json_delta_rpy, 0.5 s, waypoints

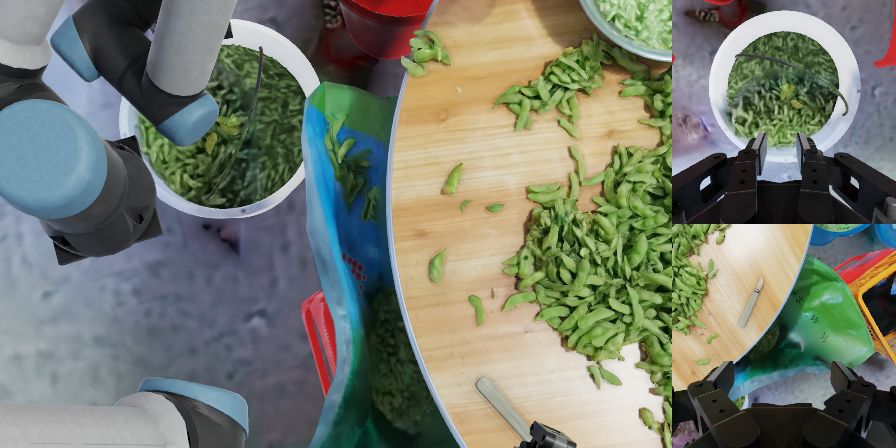R 331 -227 309, 0 -1 -100, -65 -76 0, 85. L 159 468 -178, 1 0 -100, -12 -99 0, 28. Camera 223 -82 1061, 6 18 -98, 95 -30 0

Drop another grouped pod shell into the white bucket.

{"right": {"position": {"x": 0.1, "y": 0.0, "z": 0.1}}, "left": {"position": {"x": 18.4, "y": -20.5, "z": 40.1}, "rotation": {"roll": 0.0, "pitch": 0.1, "yaw": 5.0}}}
